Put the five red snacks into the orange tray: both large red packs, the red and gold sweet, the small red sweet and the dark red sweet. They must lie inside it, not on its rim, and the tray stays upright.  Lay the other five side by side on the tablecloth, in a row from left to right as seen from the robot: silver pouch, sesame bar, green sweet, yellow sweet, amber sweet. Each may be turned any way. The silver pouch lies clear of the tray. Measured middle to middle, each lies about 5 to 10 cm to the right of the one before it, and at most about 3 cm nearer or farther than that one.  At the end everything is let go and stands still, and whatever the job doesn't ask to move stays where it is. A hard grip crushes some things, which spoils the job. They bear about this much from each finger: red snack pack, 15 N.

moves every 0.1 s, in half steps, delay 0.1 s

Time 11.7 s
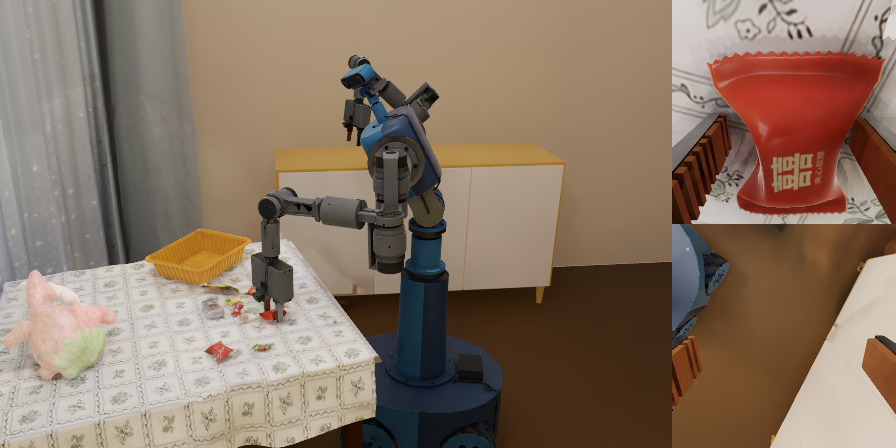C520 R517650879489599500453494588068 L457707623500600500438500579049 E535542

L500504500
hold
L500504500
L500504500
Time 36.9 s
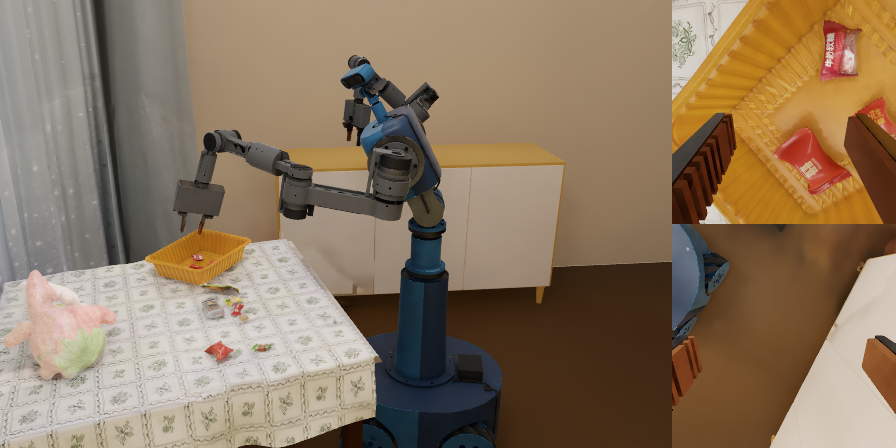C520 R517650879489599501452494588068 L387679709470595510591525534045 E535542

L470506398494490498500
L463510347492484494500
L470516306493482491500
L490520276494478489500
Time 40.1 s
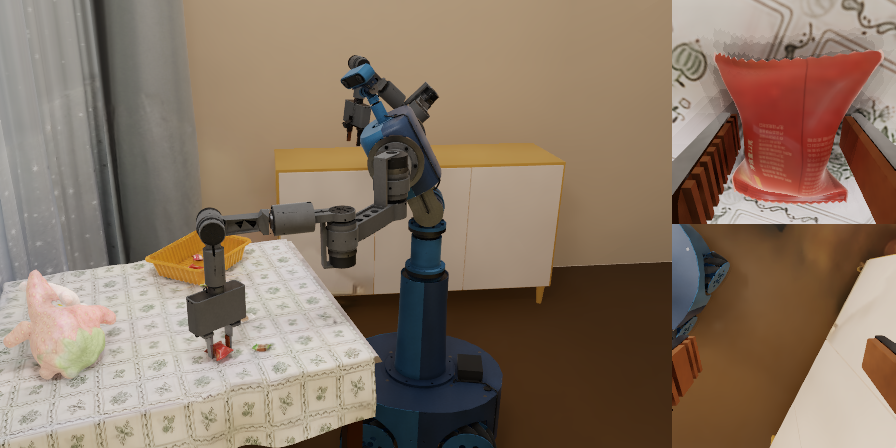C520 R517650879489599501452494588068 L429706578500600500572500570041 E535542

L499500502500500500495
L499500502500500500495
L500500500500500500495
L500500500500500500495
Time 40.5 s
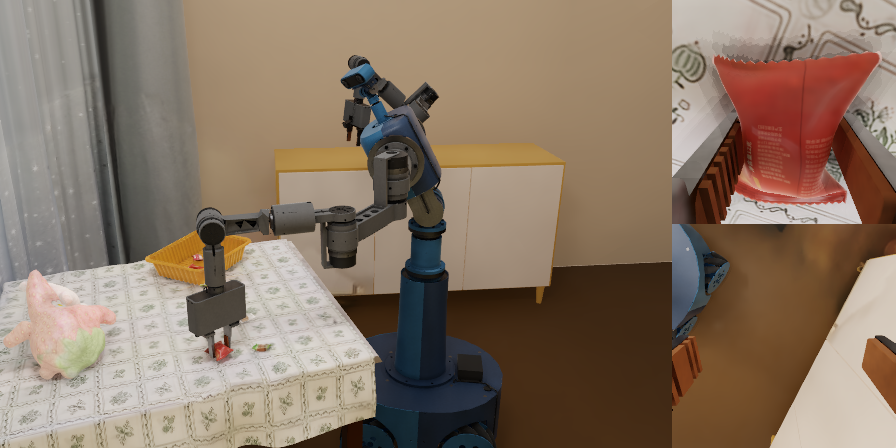C520 R517650879489599501452494588068 L429706579500600500572500570034 E535542

L497500501500500500495
L498500499500500500495
L500500500501500498495
L500500500500500500495
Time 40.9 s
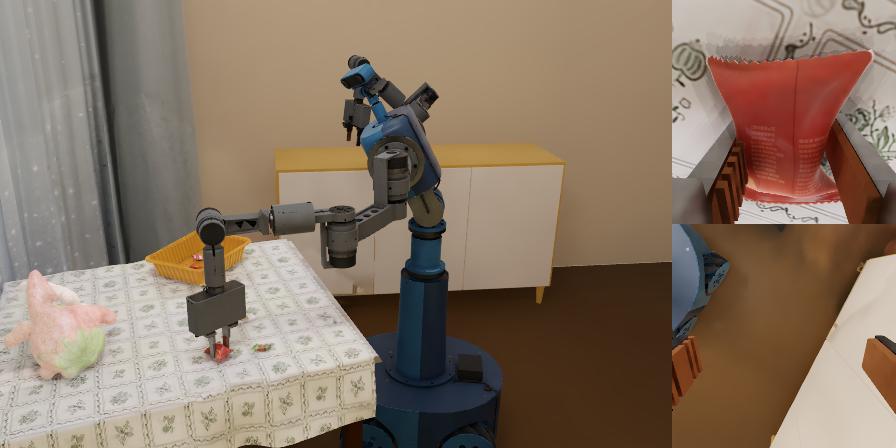C520 R517650879489599501452494588068 L429706578500600500572500570027 E535542

L499502502500500500495
L500500500500500500495
L500500500500500500495
L500500500500500500495
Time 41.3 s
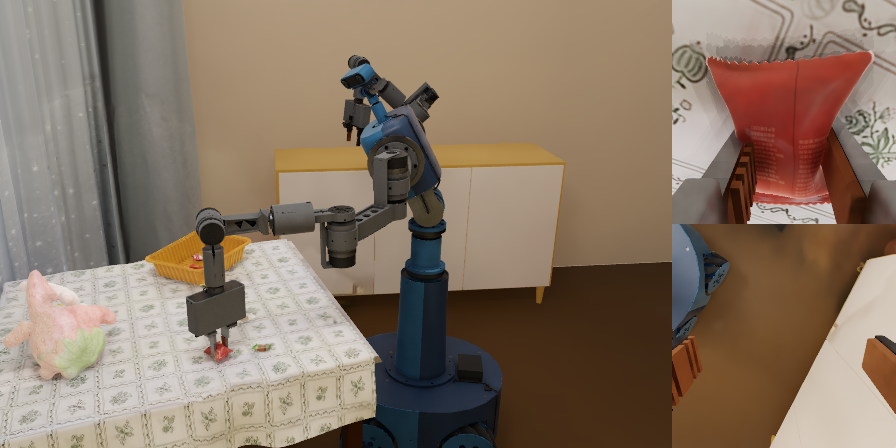C520 R517650879489599501452494588068 L429706579500600500572500570021 E535542

hold
hold
hold
L500480500500500500508
L500460500
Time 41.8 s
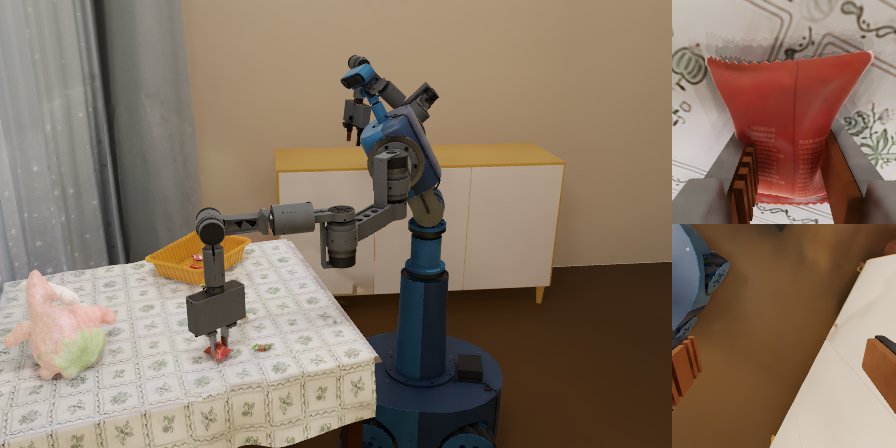C520 R517650879489599501452494588068 L429705579500600500572500570021 E535542

L487438510499504502500
L474424519497508501500
L458416532496514505500
L447416542495518507500
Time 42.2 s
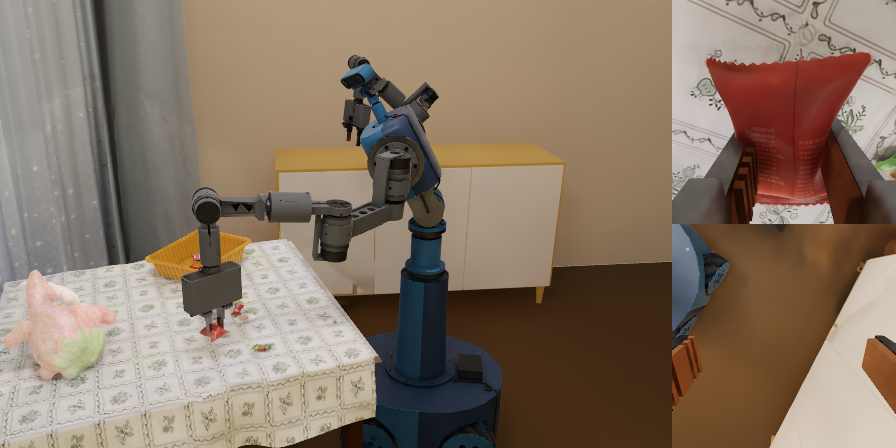C520 R517650879489599501452494588068 L425692581499600499574501567021 E535542

L467450527498512504500
L490486509
hold
hold
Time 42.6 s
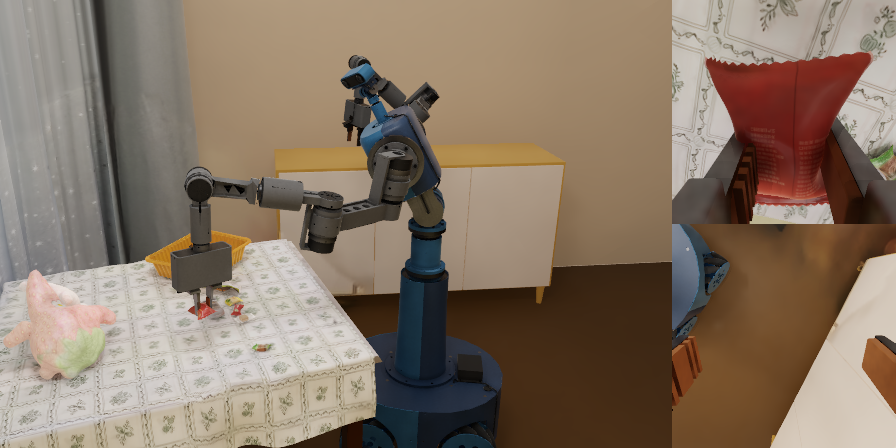C520 R517650879489599501453494588068 L419684586496600498579504561021 E535542

hold
L486500513499504502500
L450496546495518507500
L407494595490536513500
L372494650487552520500
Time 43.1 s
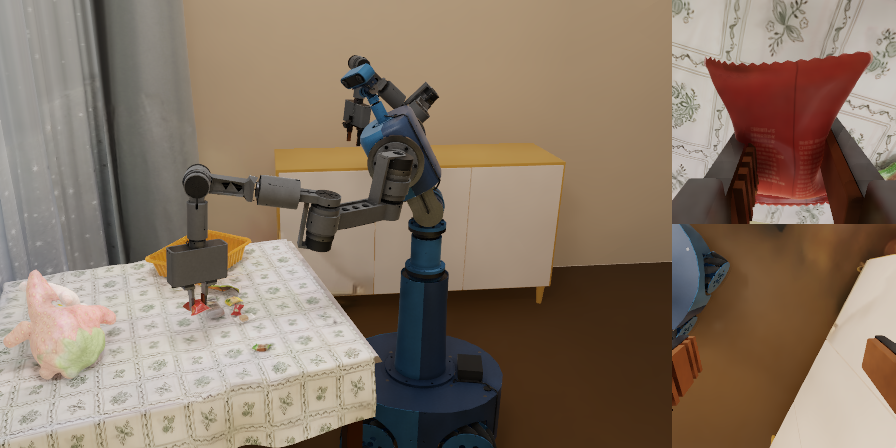C520 R517650879489599500452494588068 L413683592492600496584509554021 E535542

L358494702485564524500
L365494747487572525500
L389496781489576526500
L421500799493576525500
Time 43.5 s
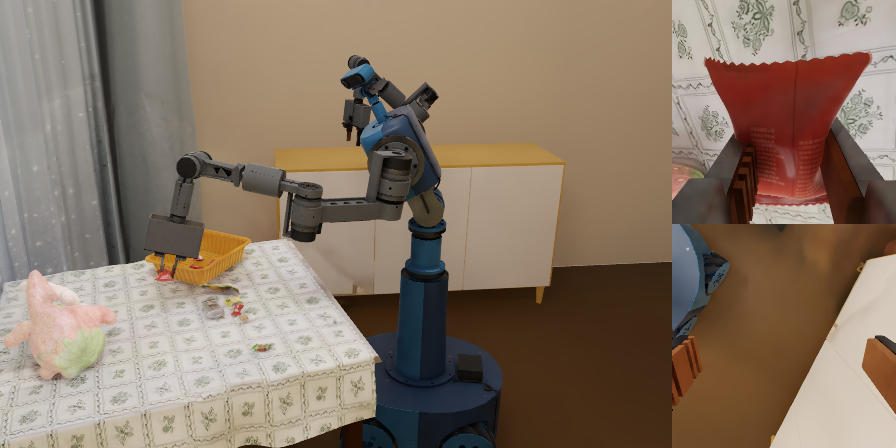C520 R517650879489599500452494588068 L384681637472596495596528508021 E535542

L456502793497570523500
L489502759498560519500
L509504702501546513500
L513504621501528507500
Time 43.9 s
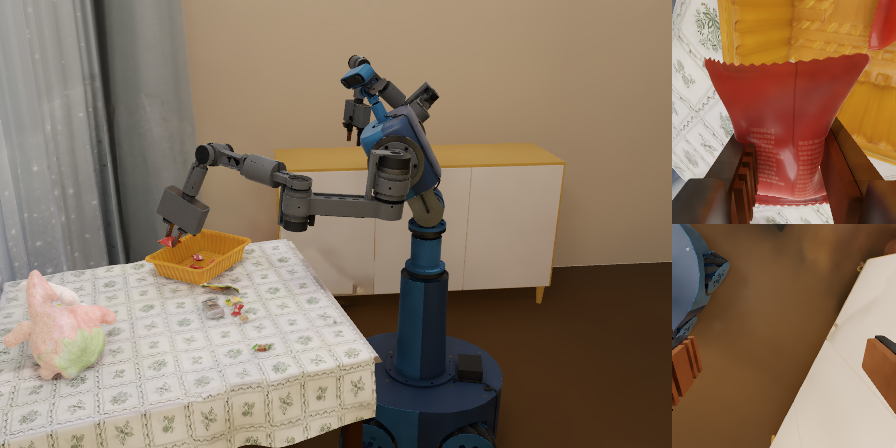C520 R517650879489599501453494588068 L376681694458590510583543463021 E535542

L506502546501512503500
L501500507
hold
hold
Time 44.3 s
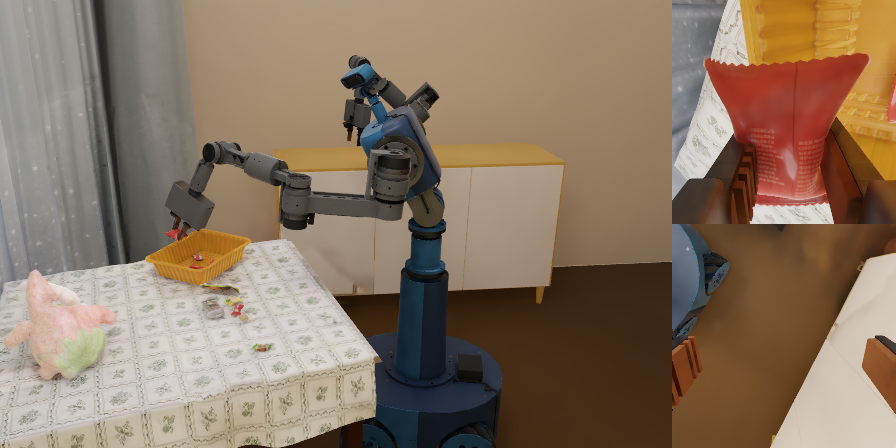C520 R517650879489599501453494588068 L377681704457589514578545456021 E535542

hold
L500514500
L500524500
L500530500
L500530500
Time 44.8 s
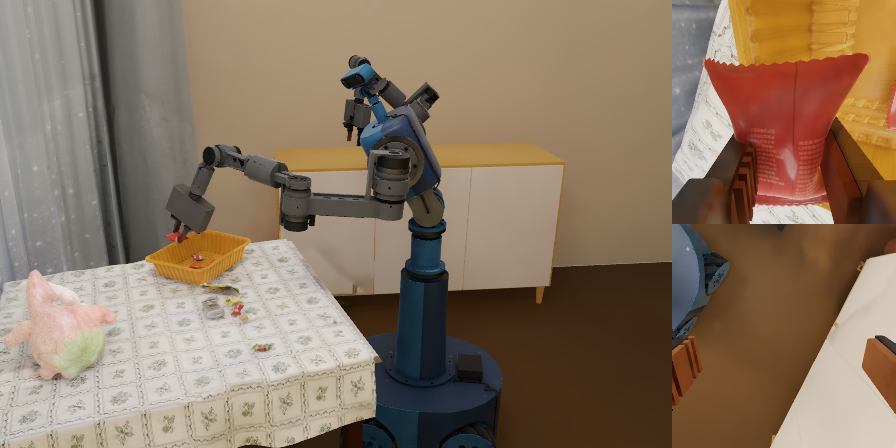C520 R517650879489599501453494588068 L377684704457589514578545456021 E535542

L500530500
L500528500
L500528500
L500528500499498502500
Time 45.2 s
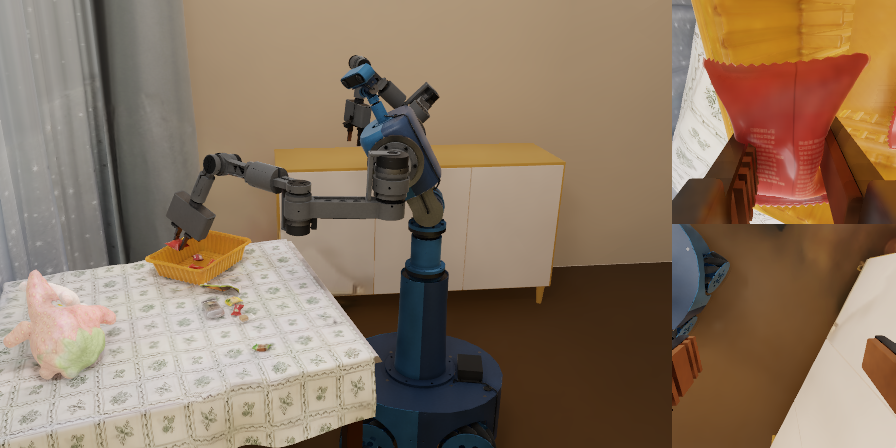C520 R517650879489599501453494588068 L377690705457589514578545456021 E535542

L500530500
L501530498
L501530498
L500530500
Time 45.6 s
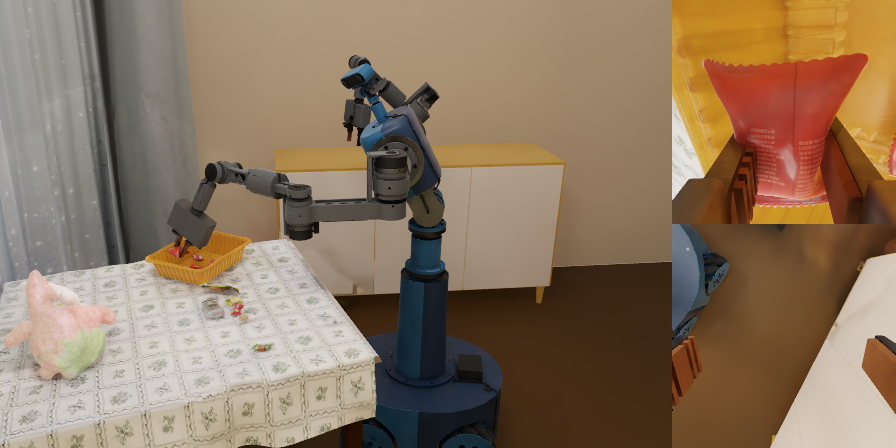C520 R517650879489599501453494588068 L377696705456589513578545457021 E535542

L500530500
L500528500
L502516501498500499518
L502504501498500499518
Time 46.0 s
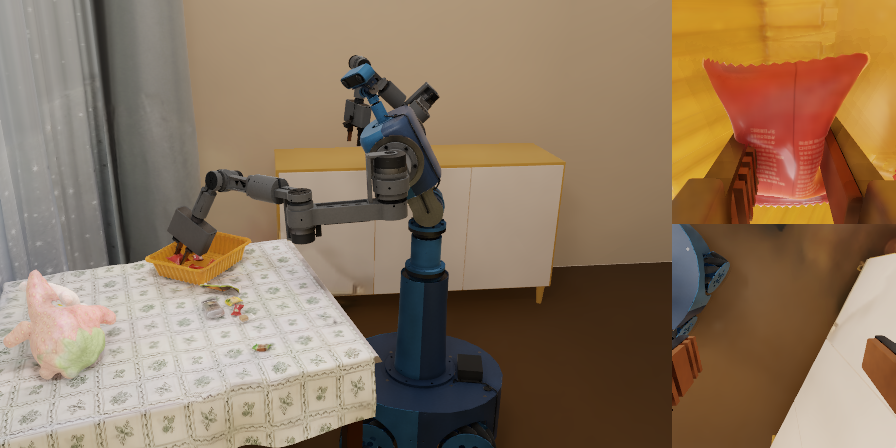C520 R517650879489599501453494588068 L377702704456589513578545457027 E535542

L500500500501500498505
hold
hold
hold
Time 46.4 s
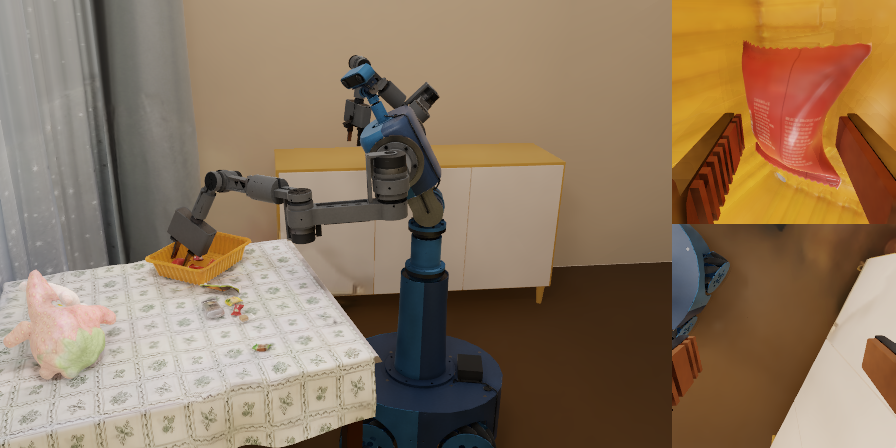C520 R517650879489599501453494588068 L377702704457589513578545457038 E535542

L500480500
L500460500
L500438500499500502505
L499424497500500500505
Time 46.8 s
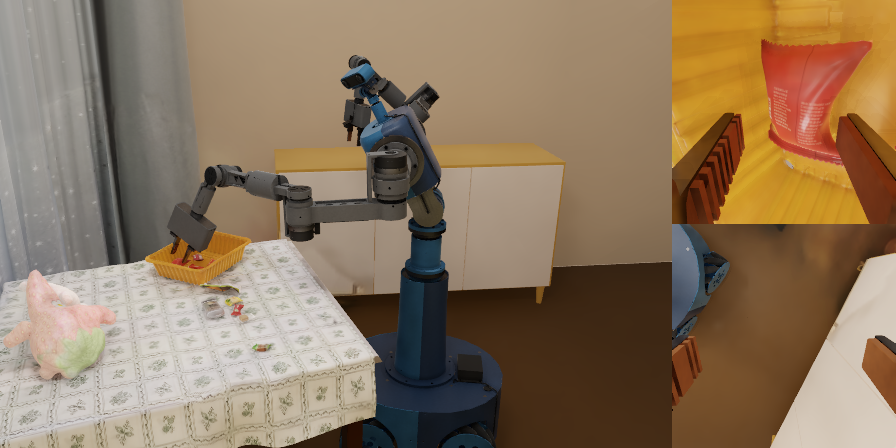C520 R517650879489599501453494588068 L377697705457589513578544456040 E535543

L503416484501498498500
L507414473500496496500
L514414452499494493500
L520414437499492491500
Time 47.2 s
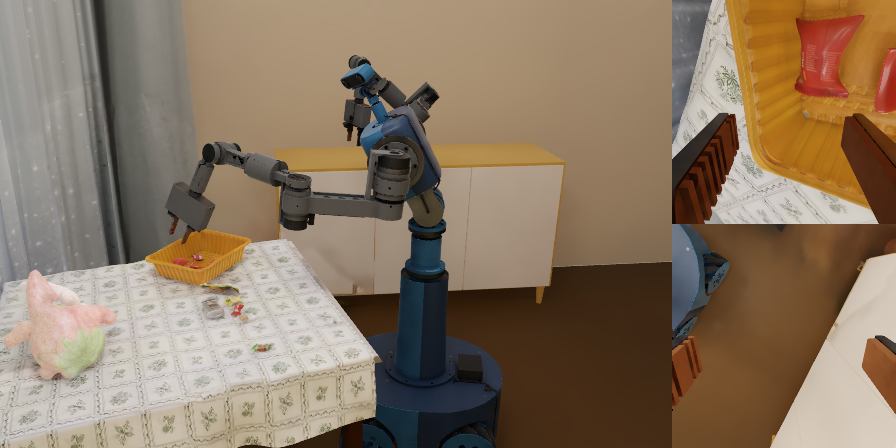C520 R517650879489599501453494588068 L379679700459590512580542458043 E535543

L512450457500494496500
L501484487
L500500500
hold
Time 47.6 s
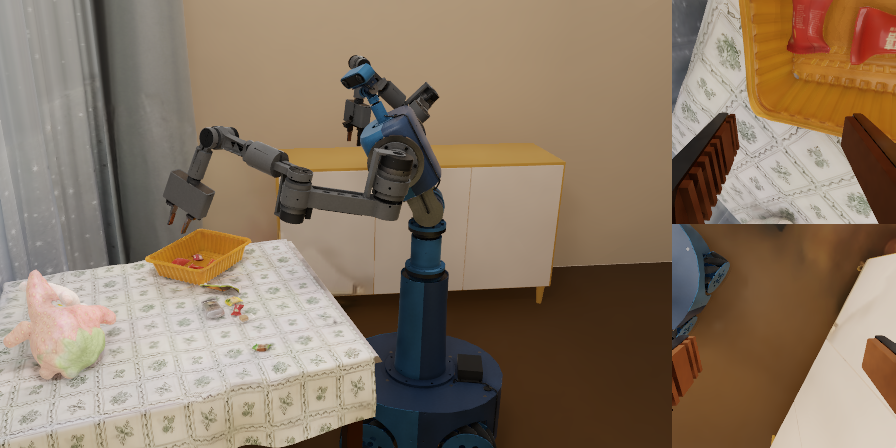C520 R517650879489599501453494588068 L381670693461591510583540460043 E535543

hold
L504504491499500497500
L513516464499498493500
L528530429499492487500
L546542398499488482500
L565550378498486480500
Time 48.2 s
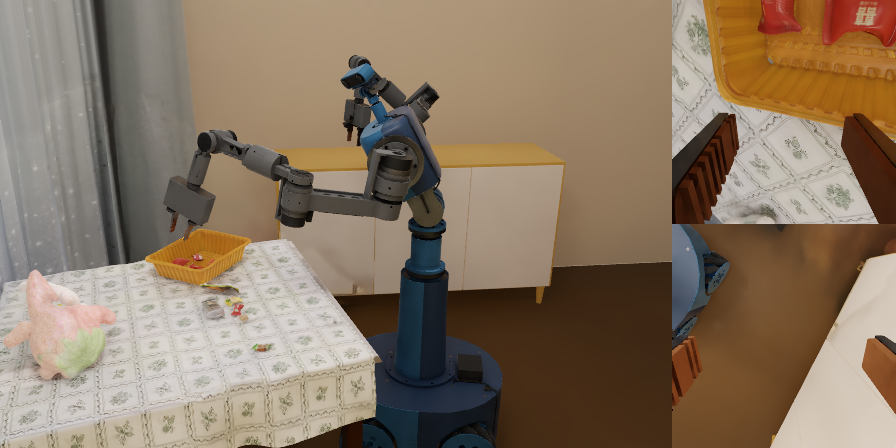C520 R517650879489599501453494588068 L385674683466594508586534463043 E535543

L584556364497484477500
L601558360498484475500
L612554365498484475500
L617548378498484475500
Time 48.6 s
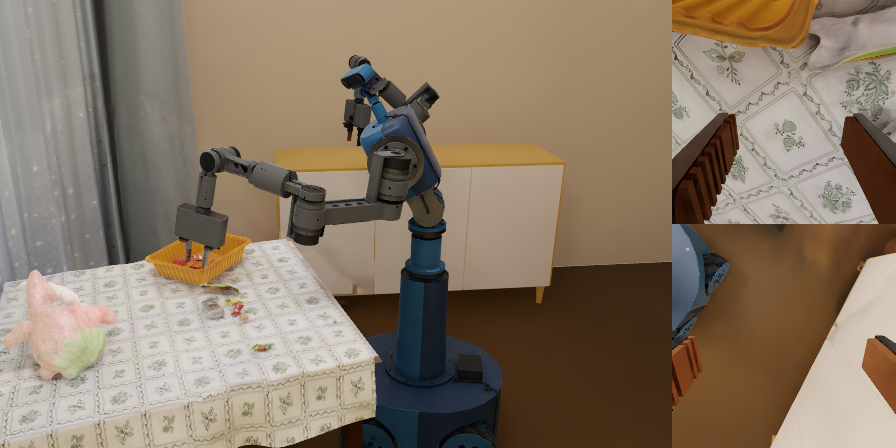C520 R517650879489599501453494588068 L404686656482598503594518472043 E535543

L616540395497486477500
L605532416497488481500
L582524439497490486500
L549514467499494493500
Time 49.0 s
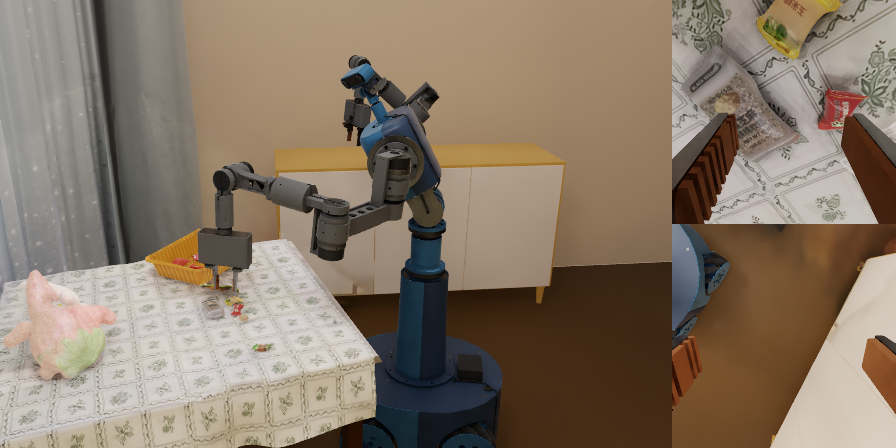C520 R517650879489599501453494588068 L424693638496600501598504480043 E535543

L518506488
L503502497
hold
hold
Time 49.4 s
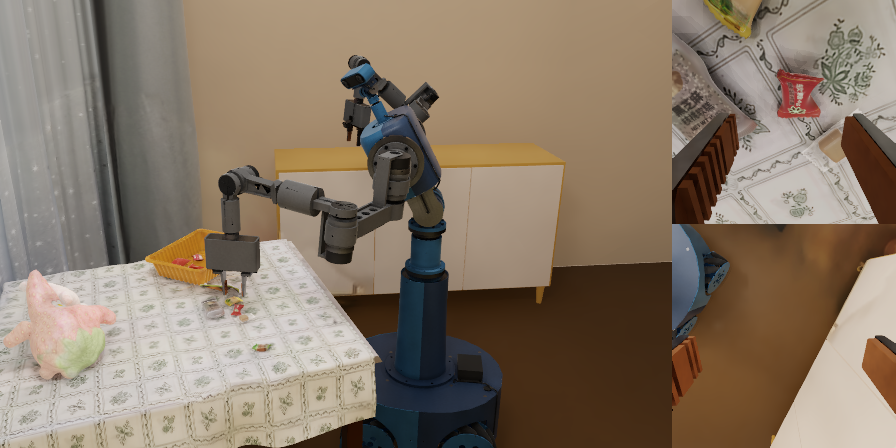C520 R517650879489599501453494588068 L431695633499600500598501483043 E535543

hold
L502526501501496498500
L507572503501490498500
L512582503500490500500
L508544501
L503510499
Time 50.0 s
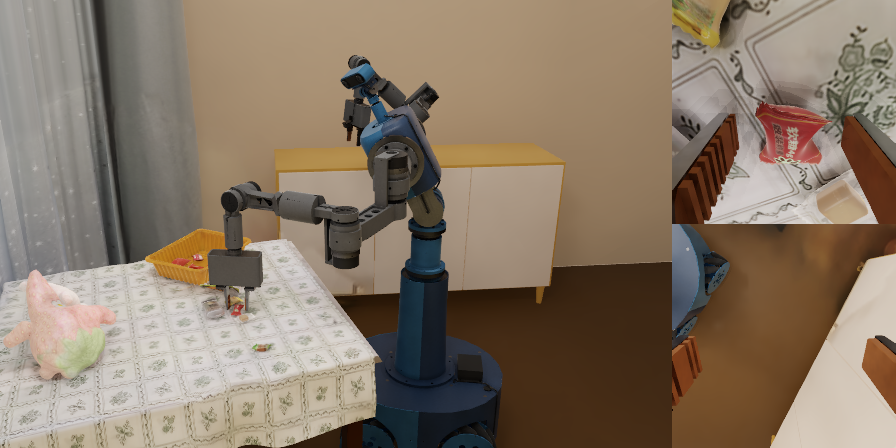C520 R517650879489599500453494588068 L432706634500600500599500488043 E535543

hold
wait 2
L500500500500500500494
L500500500500500500494
L500500500500500500487
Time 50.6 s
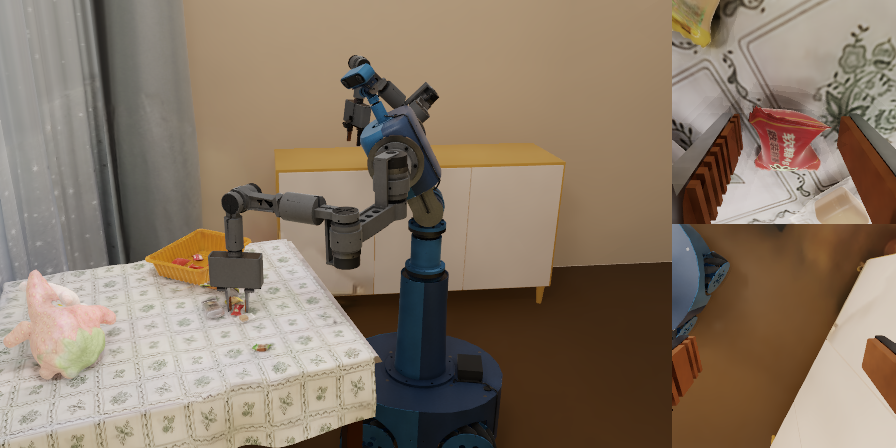C520 R517650879489599500453494588068 L432707634500600500599500488039 E535543

L500500500500500500487
L500500500500500500487
L500500500500500500487
L500500500500500500488
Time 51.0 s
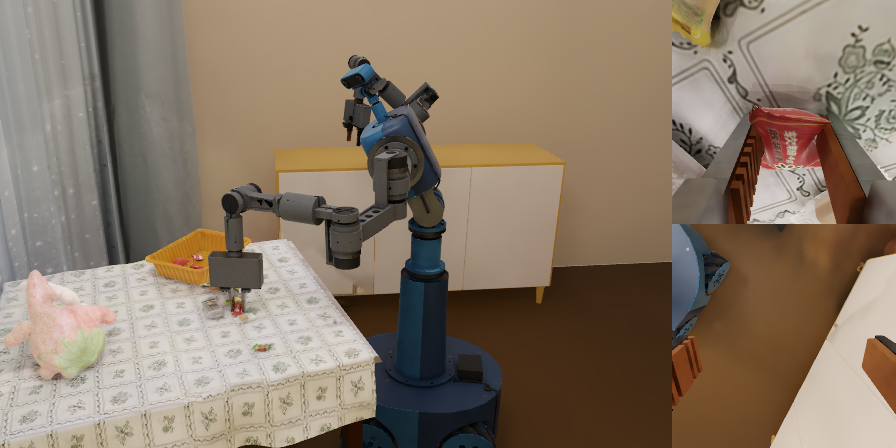C520 R517650879489599500453494588068 L432707634500600500599500488020 E535543

L500500500500500500490
L500500500500500500491
L500502500500500500494
L500502500500500500494
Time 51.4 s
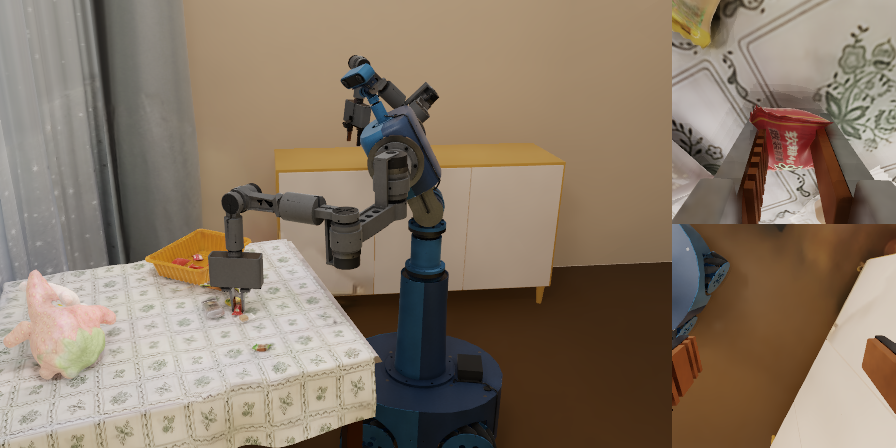C520 R517650879489599500453494588068 L432707634500600500599500488016 E535543

L500480500500500500504
L500460500
L490438513499512502500
L481424529500522504500
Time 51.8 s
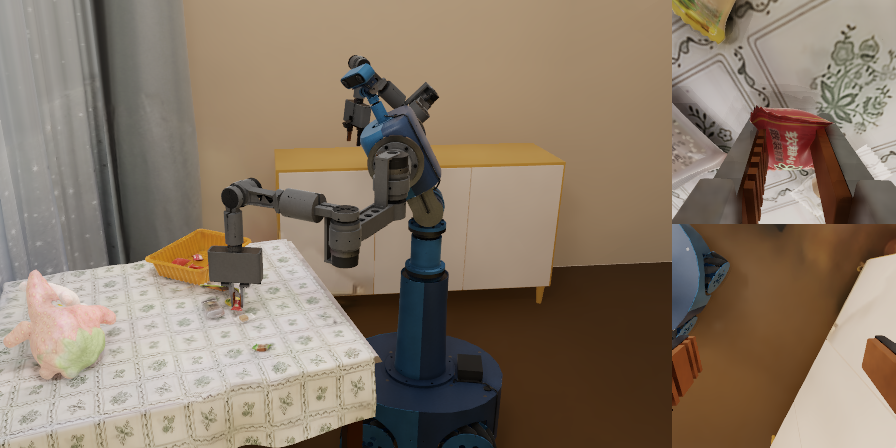C520 R517650879489599500452494588068 L432701634500600500599500487016 E535543

L472416540500528504500
L470414544499532506500
L469414547499534508500
L471416548498536506500
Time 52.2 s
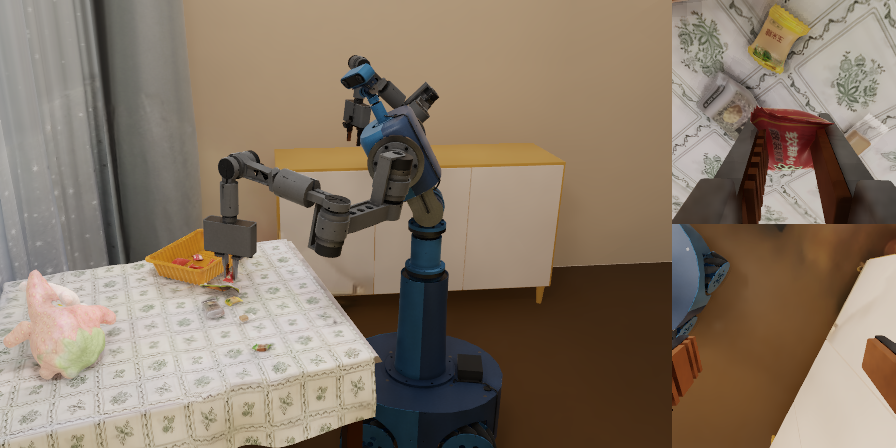C520 R517650879489599500452494588068 L427684642496600500594504465016 E535543

L472416549498536506500
L472416551497536507500
L471416553494536508500
L473414554494536508500
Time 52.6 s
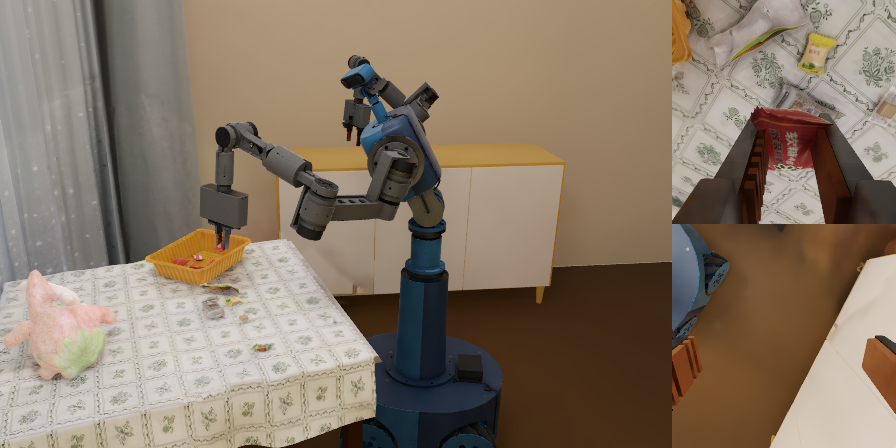C520 R517650879489599501452494588068 L421668651492600500583507444016 E535543

L485450530498520504500
L496488509
hold
hold
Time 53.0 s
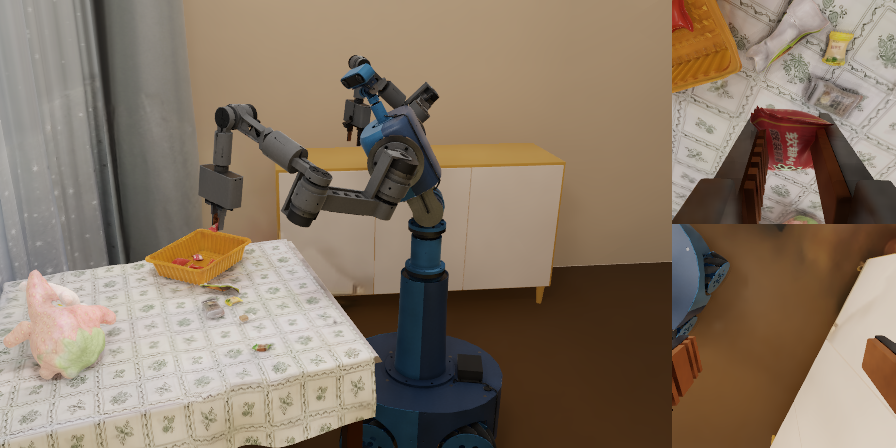C520 R517650879489599501453494588068 L418657658488599500573509432016 E535543

hold
L495506507497506501500
L485518524497518503500
L474534550493534506500
L467550573492548509500
L466564594491560511500
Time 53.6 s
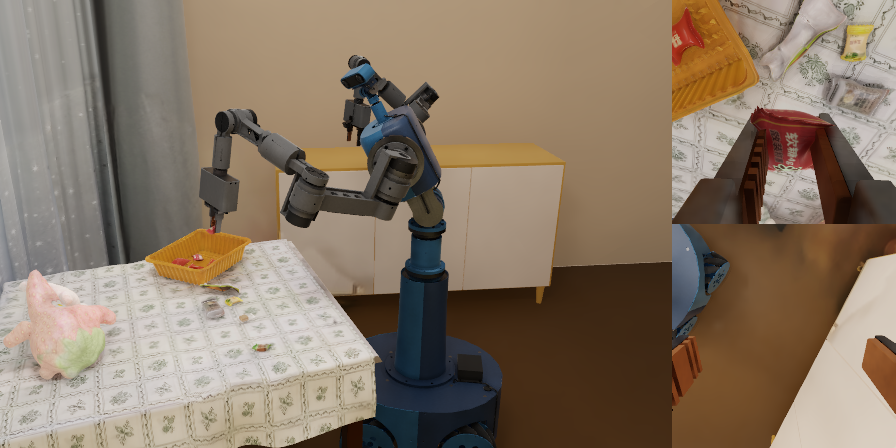C520 R517650879489599501453494588068 L415661663486599499562508422016 E535543

L469574613489570511500
L478580628491576511500
L491582638493578512500
L504578637494576513500
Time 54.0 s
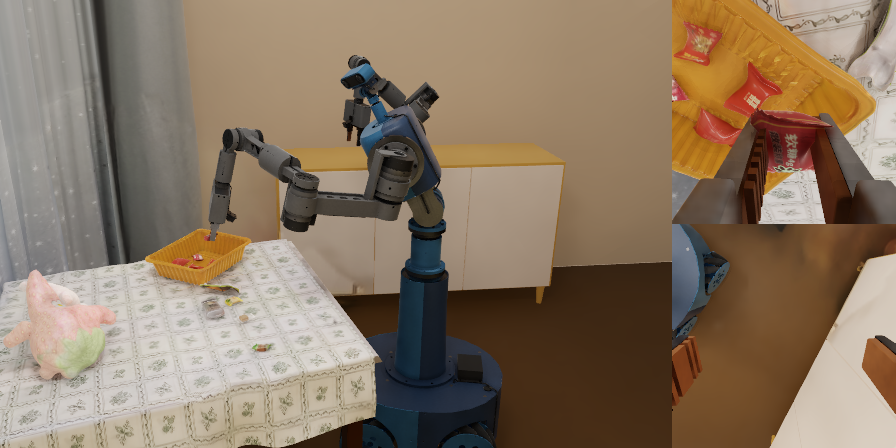C520 R517650879489599501453494588068 L408675685477597501515505401016 E535543

L514570630497570512500
L521558613498558510500
L523542588499544506500
L517526553500526504500
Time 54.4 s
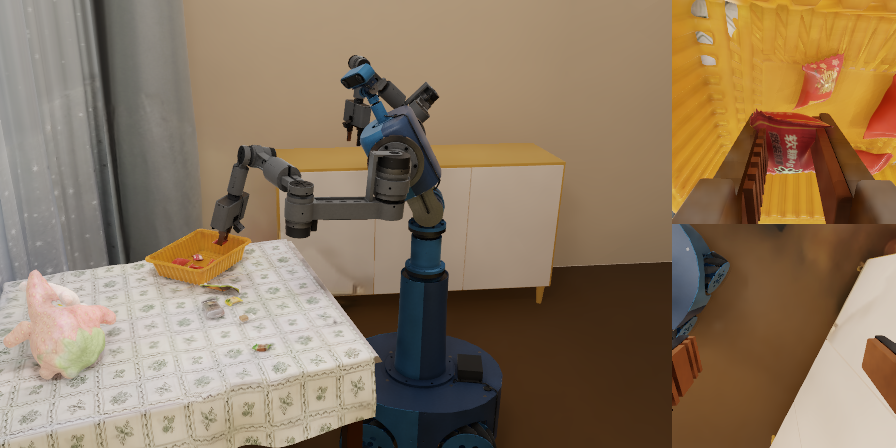C520 R517650879489599501453494588068 L411691714471595513461500408016 E535543

L507510520499510502500
L502502505
hold
hold
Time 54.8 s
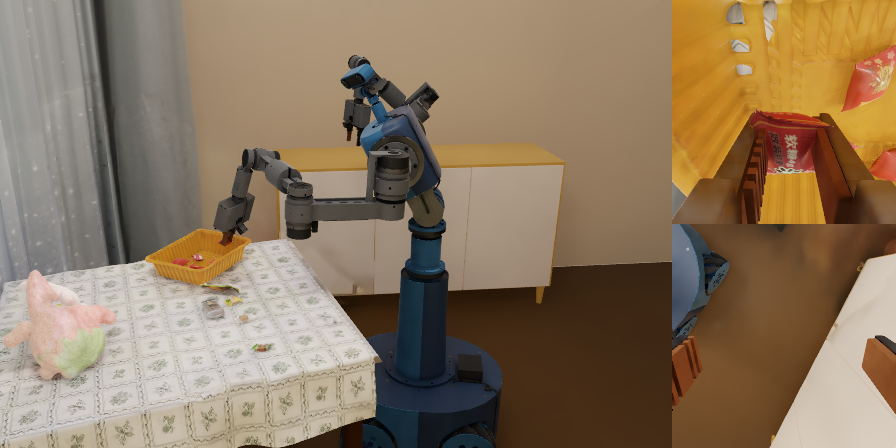C520 R517650879489599501453494588068 L412693719471595515453500412016 E535543

hold
L500514500
L500526500
L499530502
L499528502
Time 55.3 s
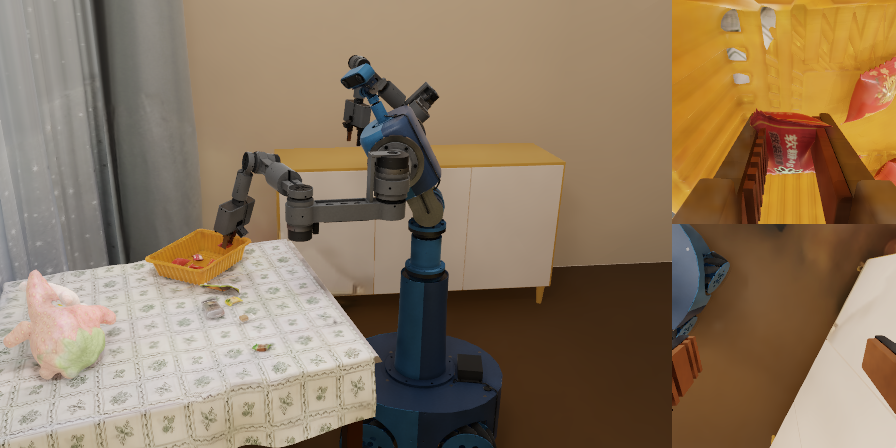C520 R517650879489599501453494588068 L412696719471595515453499412016 E535543

L500528500
L500530500
L500530500503498499500
L499524502
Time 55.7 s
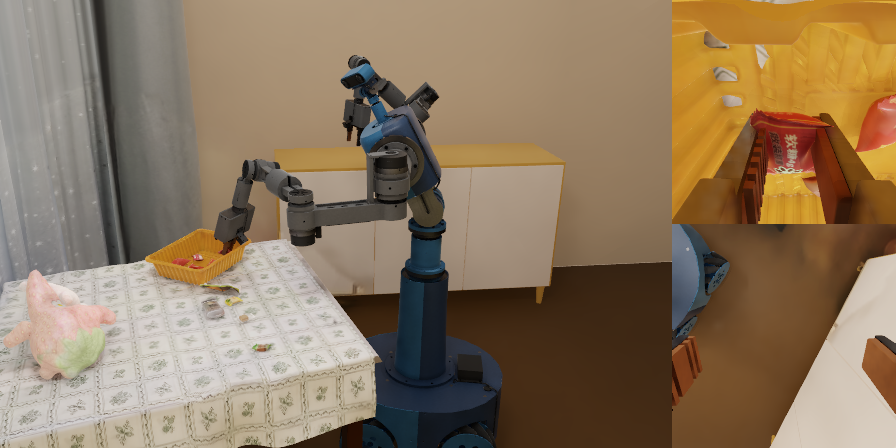C520 R517650879489599501453494588068 L412701719471595515453499412016 E535543

L499512502500500500515
L503508499500500500515
L500500500500500500506
L500500500 B500500500
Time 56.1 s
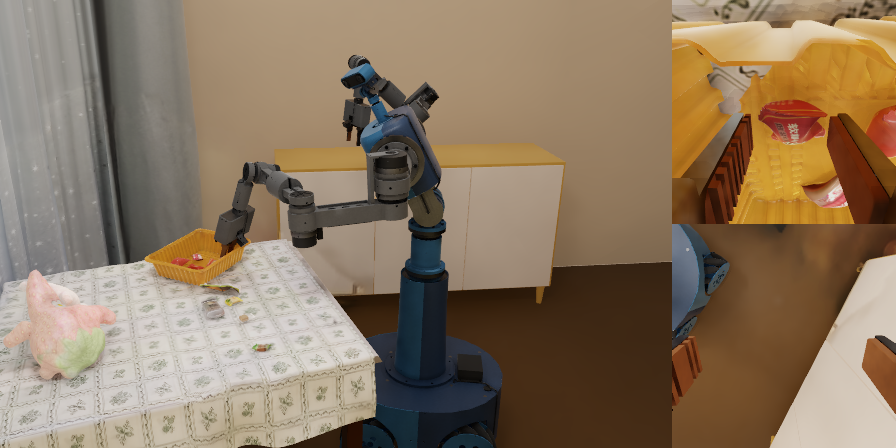C520 R517650879489599501452494588068 L412703719470594515454500411031 E535543

L500506500
L500506500
L500504500
L502504501
L502504501
L502504501
L500484500
L500464500
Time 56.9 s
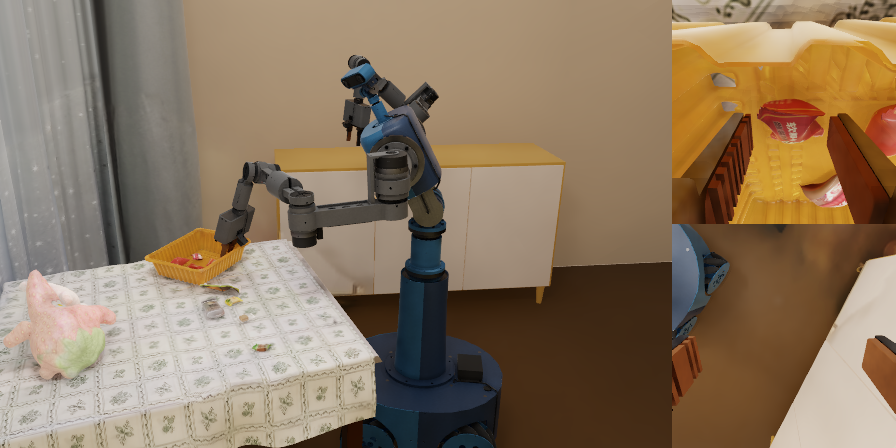C520 R516650879489599501452494588068 L412702719470594516454500411031 E535543

L496440485498498499521
L493426471497494497521
L489418450494490493505
L488416436492488492500
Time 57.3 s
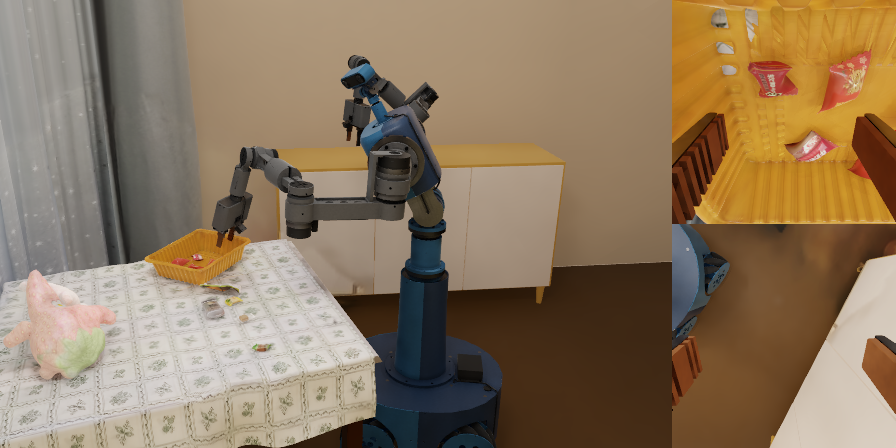C520 R516650879489599501452494588068 L411689714472595513457500410052 E535543

L493452462498492495500
L497488492
hold
hold
